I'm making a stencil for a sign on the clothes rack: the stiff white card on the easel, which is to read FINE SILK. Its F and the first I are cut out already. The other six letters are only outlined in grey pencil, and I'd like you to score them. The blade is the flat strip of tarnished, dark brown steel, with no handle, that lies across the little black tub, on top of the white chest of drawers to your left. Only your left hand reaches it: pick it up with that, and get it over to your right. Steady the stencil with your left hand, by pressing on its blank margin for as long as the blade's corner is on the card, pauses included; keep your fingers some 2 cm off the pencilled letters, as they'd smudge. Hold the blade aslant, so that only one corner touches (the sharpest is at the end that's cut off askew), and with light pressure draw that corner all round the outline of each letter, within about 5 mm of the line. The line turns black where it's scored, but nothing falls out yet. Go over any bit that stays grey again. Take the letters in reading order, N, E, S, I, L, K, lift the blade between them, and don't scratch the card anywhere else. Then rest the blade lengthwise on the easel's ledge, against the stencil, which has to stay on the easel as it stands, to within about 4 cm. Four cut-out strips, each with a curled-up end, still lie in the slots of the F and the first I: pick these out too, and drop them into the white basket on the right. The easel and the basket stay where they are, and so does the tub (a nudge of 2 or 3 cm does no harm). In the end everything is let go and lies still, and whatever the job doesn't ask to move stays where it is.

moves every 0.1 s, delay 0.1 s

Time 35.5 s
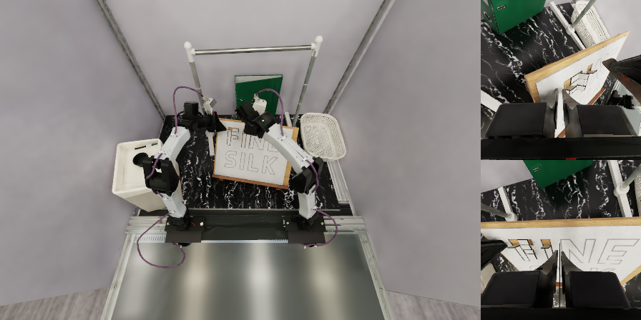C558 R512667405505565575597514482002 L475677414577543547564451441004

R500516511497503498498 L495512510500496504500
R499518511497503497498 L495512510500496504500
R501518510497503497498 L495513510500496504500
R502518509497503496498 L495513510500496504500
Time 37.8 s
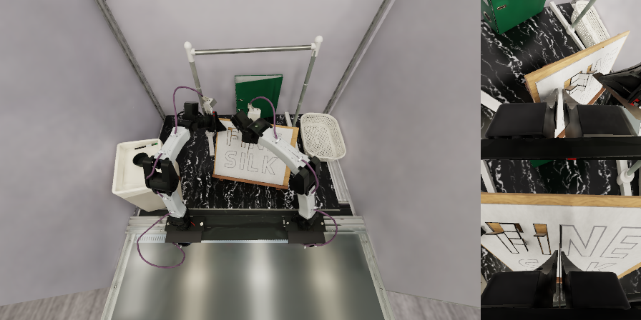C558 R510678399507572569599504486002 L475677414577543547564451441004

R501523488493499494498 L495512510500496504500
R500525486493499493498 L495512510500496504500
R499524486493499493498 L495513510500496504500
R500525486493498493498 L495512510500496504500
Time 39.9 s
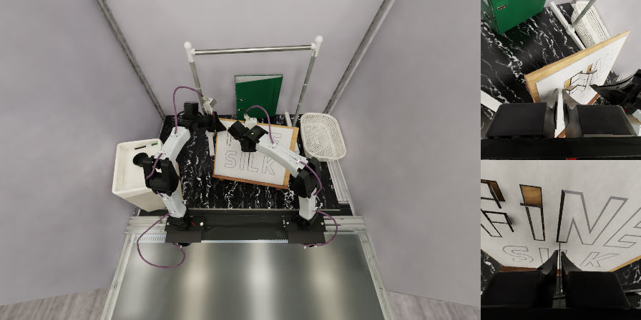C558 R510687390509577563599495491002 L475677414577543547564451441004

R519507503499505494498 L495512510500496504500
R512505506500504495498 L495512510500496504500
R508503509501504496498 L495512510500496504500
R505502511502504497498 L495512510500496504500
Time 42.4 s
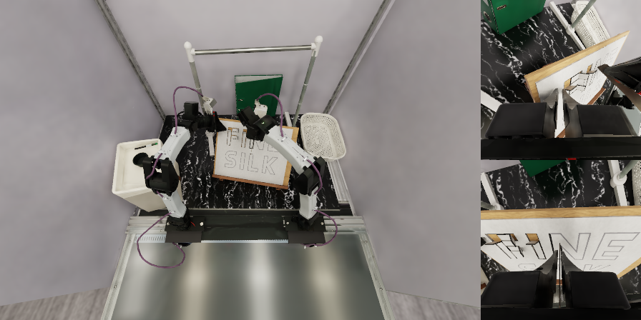C558 R515675401508571570598508481002 L475677414577543547564451441004

R504516495496502493498 L495513510500496504500
R505518492496501492498 L495513510500496504500
R505520489495501491498 L495513510501496504500
R506522487494501491498 L495513510501496504500
R508521488494501491498 L495513510500496504500
R511520488494501491498 L495513510500496504500
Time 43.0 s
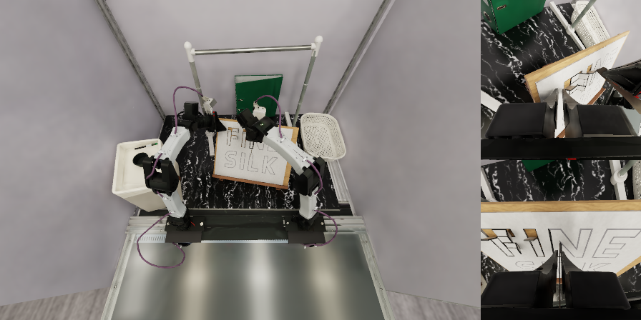C558 R515677399509572569598505482002 L475677414577543547564451441004

R512521487494501491498 L495513510500496504500
R513521486494501491498 L495513510500496504500
R512521486494501491498 L495513510500496504500
R511520487495501491498 L495513510500496504500
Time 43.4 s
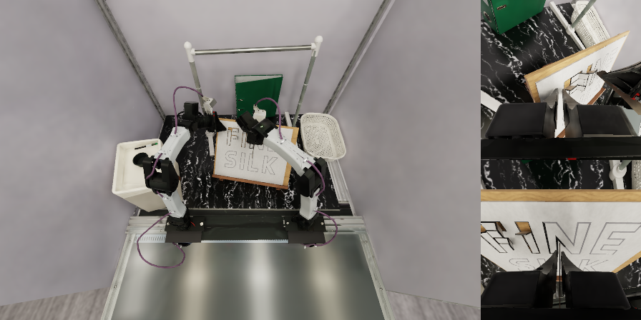C558 R516680396510574567599502483002 L475677414577543547564451441004

R511519488495501491498 L495513510501496504500
R511519488495501491498 L495513510500496504500
R511518488495501491498 L495513510500496504500
R512518488495501491498 L495513510501496504500
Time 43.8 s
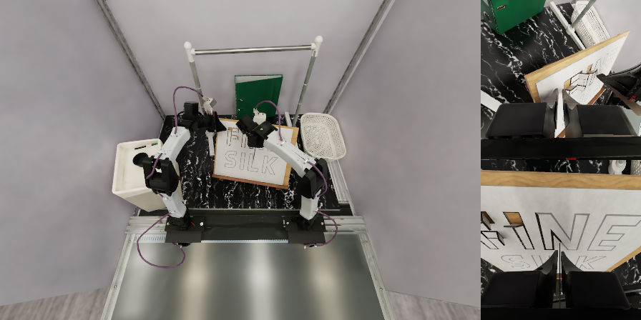C558 R518682393511575565599499484002 L475677414577543547564451441004

R512518487495501491498 L495513510500496504500
R512518487495501491498 L495513510500496504500
R512518487495501491498 L495513510500496504500
R512518487495501491498 L495513510500496504500
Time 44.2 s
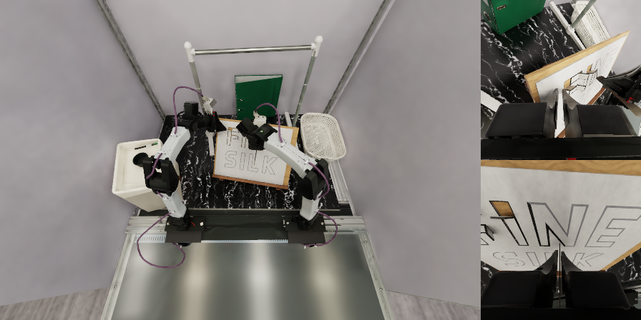C558 R519685390513577563599496485002 L475677414577543547564451441004

R512518487495501491498 L495513510500496504500
R514514492496502492498 L495513510500496504500
R516510497497504493498 L495513510500496504500
R518508501498505494498 L495513510500496504500
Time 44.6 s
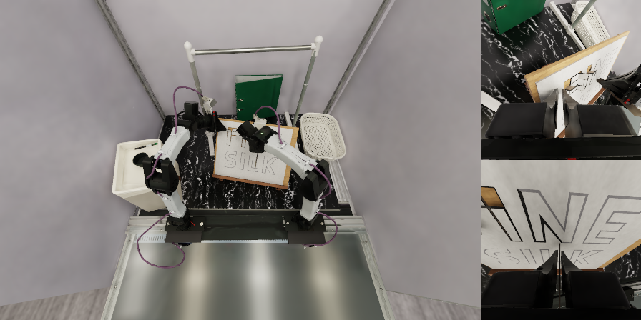C558 R520687388514578561599493486002 L475677414577543547564451441004

R520507500498505494498 L495513510500496504500
R523508498497505493498 L495513510501496504500
R526508497497506493498 L495513510500496504500
R526508497497506493498 L495513510500496504500
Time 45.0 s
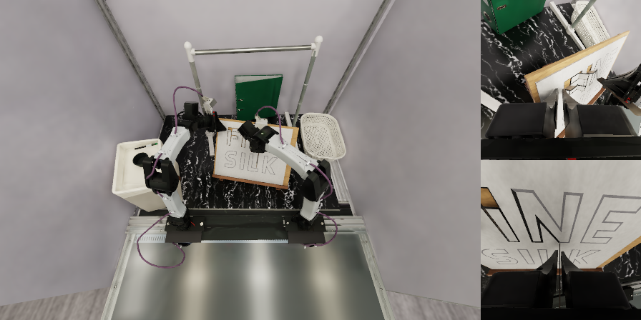C558 R522687388515578561599494485002 L475677414577543547564451441004

R525508497497506493498 L495513510500496504500
R523508497498505493498 L495513510500496504500
R520508497498505493498 L495513510500496504500
R514507496498503493498 L495513510501496504500
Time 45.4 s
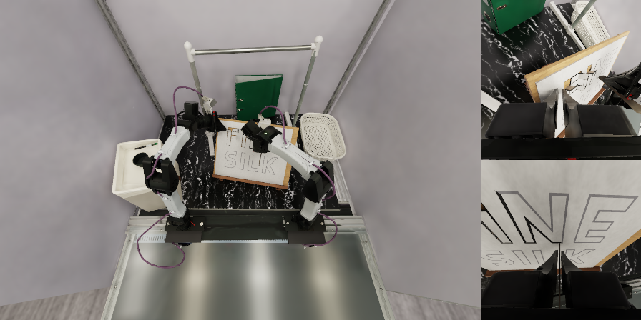C558 R525687387516578560598493483002 L475677414577543547564451441004

R508504496499502494498 L495513510501496504500
R504503495499500494498 L495513510500496504500
R503502494500500494498 L495513510500496504500
R503499492500500495498 L495513510500496504500
R504496489501499495498 L495513510500496504500
R504495488501499496498 L495513510500496504500
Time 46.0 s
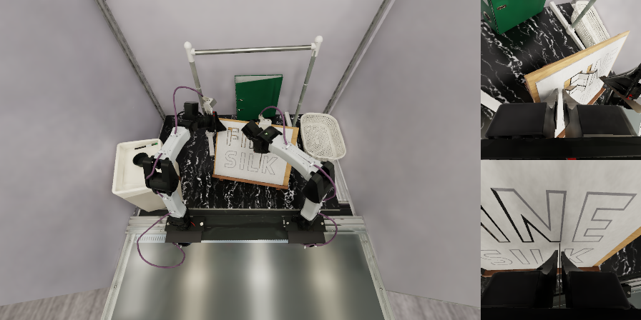C558 R525687386516578560598493483002 L475677414577543547564451441004

R506493492502500497498 L495513510501496504500
R506492497502501498498 L495513510500496504500
R506492501502501499498 L495513510500496504500
R505492503502501500498 L495513510500496504500
